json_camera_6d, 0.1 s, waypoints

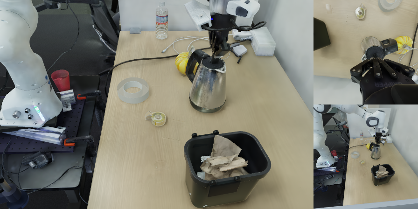R 190 -145 825, -1 73 69, -17 -68 72, 0. Camera 656, 0 -72 -69
{"arm": {"position": [0.190, -0.145, 0.825], "rotation": [-0.986, 0.109, -0.128, -0.168, -0.677, 0.717], "gripper": 0.000}}

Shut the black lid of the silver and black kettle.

{"arm": {"position": [0.190, -0.149, 0.822], "rotation": [-0.988, 0.105, -0.115, -0.156, -0.685, 0.712], "gripper": 0.040}}
